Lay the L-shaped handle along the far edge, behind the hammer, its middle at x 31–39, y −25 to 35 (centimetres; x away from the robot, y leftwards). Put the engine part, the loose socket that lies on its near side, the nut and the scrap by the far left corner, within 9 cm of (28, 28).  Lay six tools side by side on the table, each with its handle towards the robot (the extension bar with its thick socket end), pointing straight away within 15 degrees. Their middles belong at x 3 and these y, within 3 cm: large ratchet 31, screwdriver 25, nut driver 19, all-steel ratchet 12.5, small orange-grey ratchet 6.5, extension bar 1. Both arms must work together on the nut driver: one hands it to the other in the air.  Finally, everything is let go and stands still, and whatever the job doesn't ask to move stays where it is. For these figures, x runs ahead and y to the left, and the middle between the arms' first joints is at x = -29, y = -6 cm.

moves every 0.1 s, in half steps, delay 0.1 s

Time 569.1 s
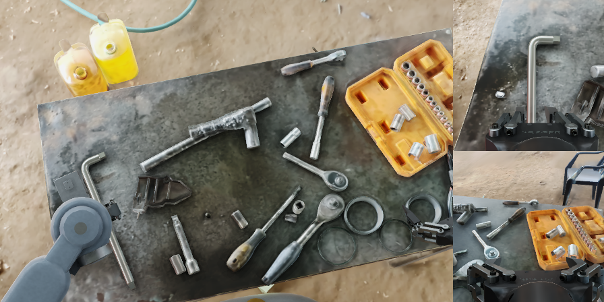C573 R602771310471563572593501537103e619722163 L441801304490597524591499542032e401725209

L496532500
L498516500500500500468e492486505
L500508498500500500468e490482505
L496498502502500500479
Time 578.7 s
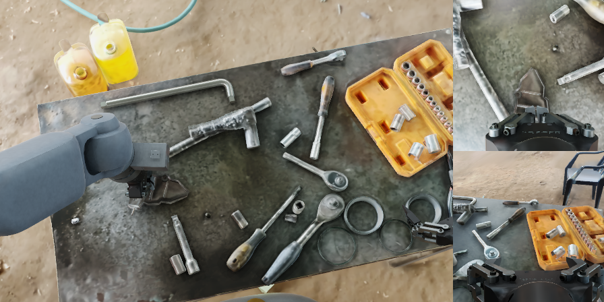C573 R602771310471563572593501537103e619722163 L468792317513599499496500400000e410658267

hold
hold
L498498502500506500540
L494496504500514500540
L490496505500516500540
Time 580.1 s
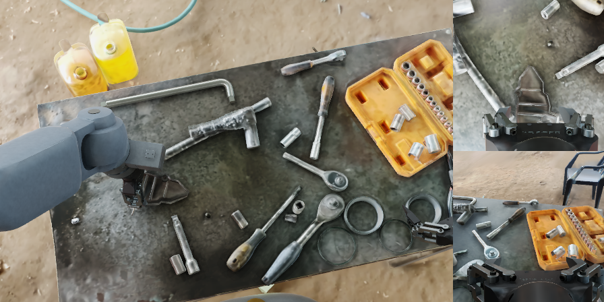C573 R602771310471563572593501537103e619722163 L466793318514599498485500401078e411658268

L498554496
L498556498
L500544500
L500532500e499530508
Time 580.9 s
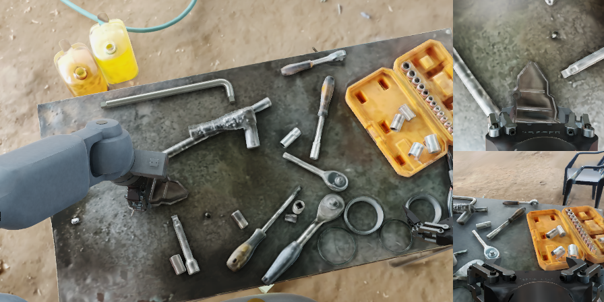C573 R602771310471563572593501537103e619722163 L466805318514599497486499401068e412666272

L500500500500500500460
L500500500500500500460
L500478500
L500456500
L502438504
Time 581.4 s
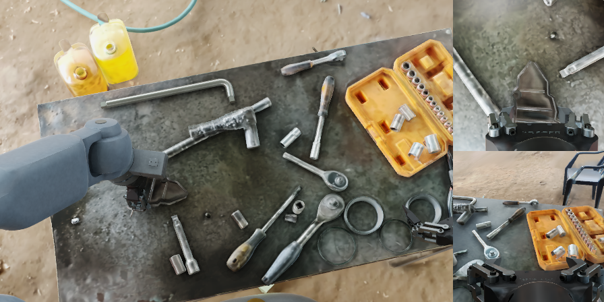C573 R602771310471563572593501537103e619722163 L465801318513599497486499401069e411664270

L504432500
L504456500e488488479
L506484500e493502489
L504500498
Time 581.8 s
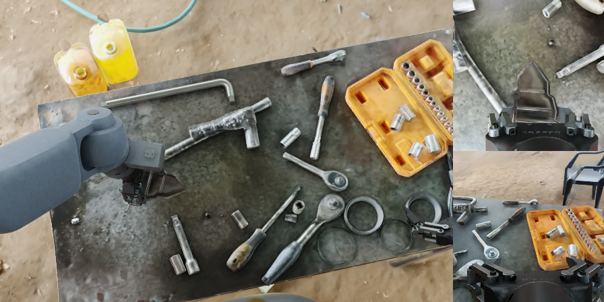C573 R602771310471563572593501537103e619722163 L466792318513599498486499401069e409659267

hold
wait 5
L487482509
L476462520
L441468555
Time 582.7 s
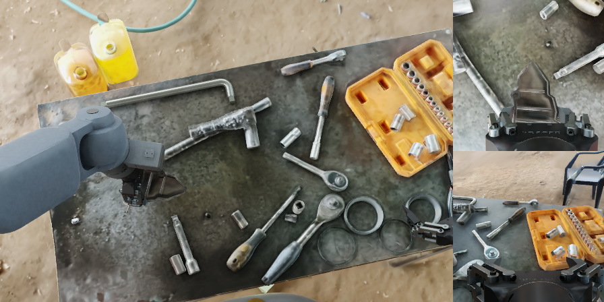C573 R602771310471563572593501537103e619722163 L465789319514599496486498401069e409659266

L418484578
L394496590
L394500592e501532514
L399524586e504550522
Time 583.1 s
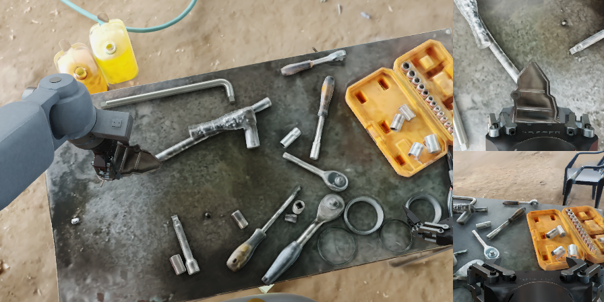C573 R602771310471563572593501537103e619722163 L448787334514599496484498401069e410661268

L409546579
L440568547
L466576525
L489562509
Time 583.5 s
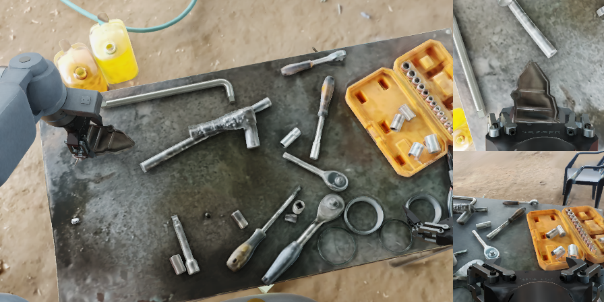C573 R602771310471563572593501537103e619722163 L437799344514599497486499401069e412670273

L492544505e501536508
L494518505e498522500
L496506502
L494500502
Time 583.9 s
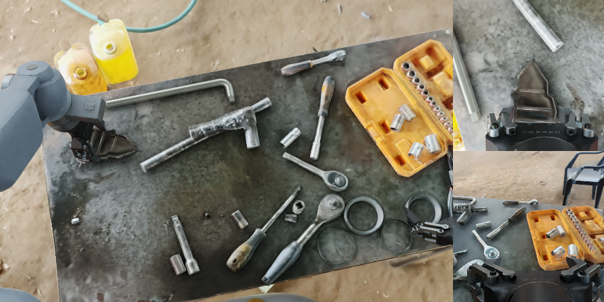C573 R602771310471563572593501537103e619722163 L436805344514599497486499401069e413675275

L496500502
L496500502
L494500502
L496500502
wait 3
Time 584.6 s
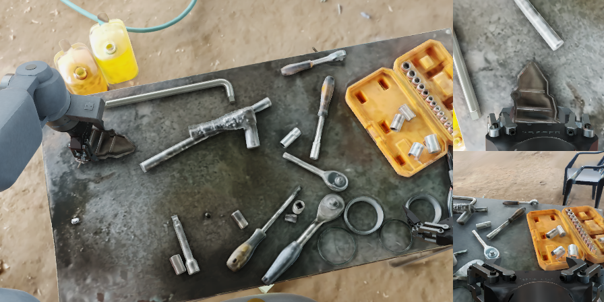C573 R602771310471563572593501537103e619722163 L436804344514599497486499401069e412675274

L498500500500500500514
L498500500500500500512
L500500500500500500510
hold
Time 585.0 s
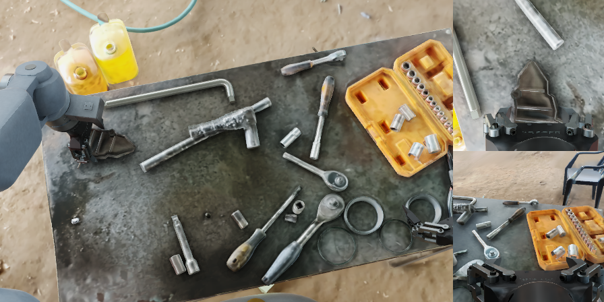C573 R602771310471563572593501537103e619722163 L436804344514599497486499401078e412675274

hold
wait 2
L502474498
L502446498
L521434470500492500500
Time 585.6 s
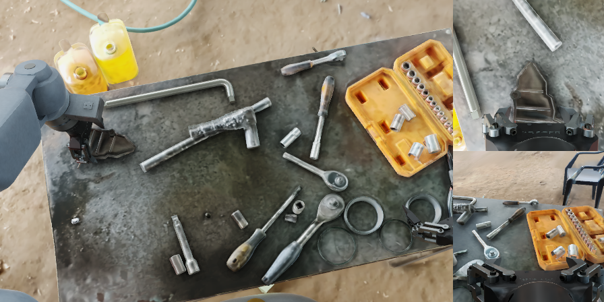C573 R602771310471563572593501537103e619722163 L436800344514599497486499401079e410673271

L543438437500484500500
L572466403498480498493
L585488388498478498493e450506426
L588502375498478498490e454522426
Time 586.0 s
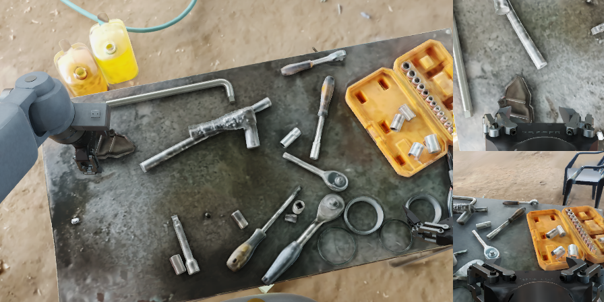C573 R602771310471563572593501537103e619722163 L445791329512599500503500400074e403667260

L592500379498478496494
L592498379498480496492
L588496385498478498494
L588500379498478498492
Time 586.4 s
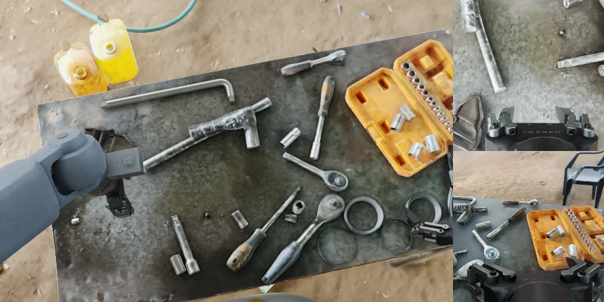C573 R602771310471563572593501537103e619722163 L461792307513599503523500403065e399667251

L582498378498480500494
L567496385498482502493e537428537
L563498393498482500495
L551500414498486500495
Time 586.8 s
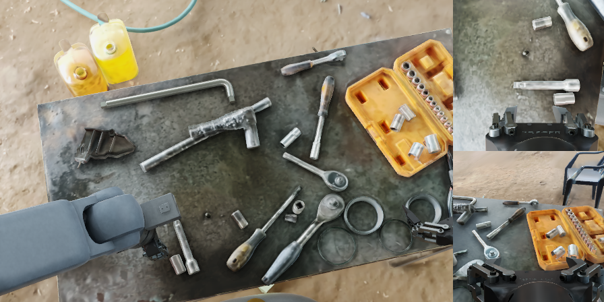C573 R602771310471563572593501537103e619722163 L475791287513599506538501408056e403657256

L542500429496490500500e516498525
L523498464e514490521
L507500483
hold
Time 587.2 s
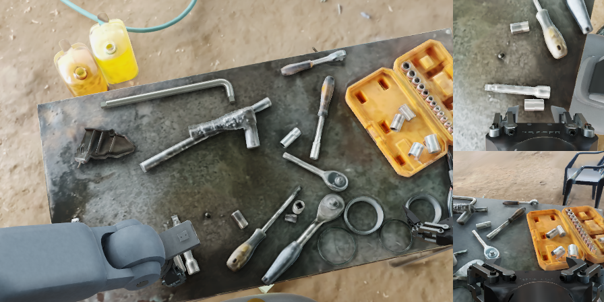C573 R602771310471563572593501537103e619722163 L481792278513599505542500409054e405657259

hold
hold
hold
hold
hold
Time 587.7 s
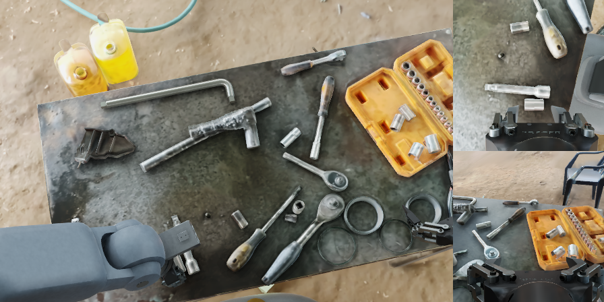C573 R602771310471563572593501537103e619722163 L481792278513599505542499409054e405657260

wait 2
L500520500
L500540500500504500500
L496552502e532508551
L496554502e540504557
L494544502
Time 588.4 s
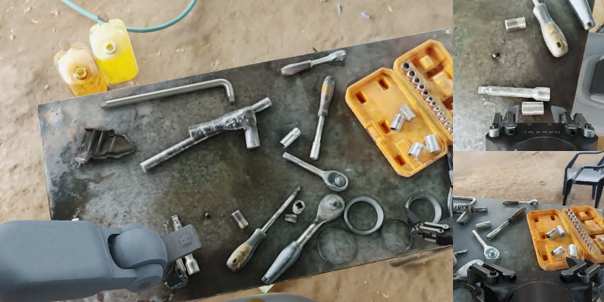C573 R602771310471563572593501537103e619722163 L481800278513599505541499409054e409659266

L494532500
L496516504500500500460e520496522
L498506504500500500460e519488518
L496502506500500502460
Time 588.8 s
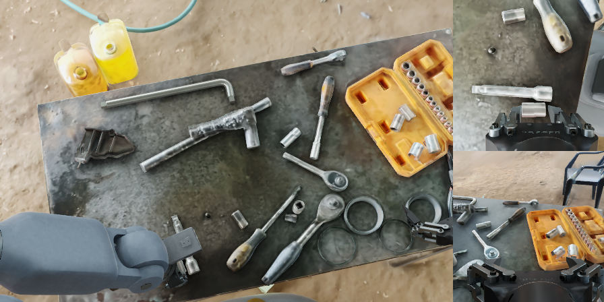C573 R602771310471563572593501537103e619722163 L481804277513599504541499409038e413660271

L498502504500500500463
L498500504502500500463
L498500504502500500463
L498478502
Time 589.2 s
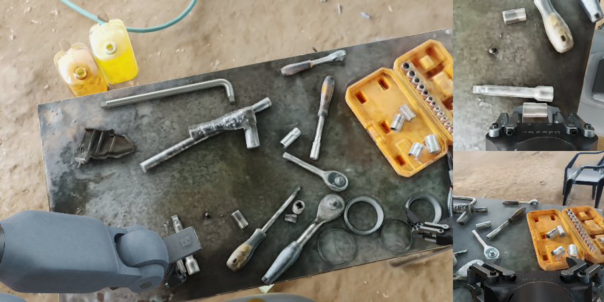C573 R602771310471563572593501537103e619722163 L481804278513599505541499409038e414657271

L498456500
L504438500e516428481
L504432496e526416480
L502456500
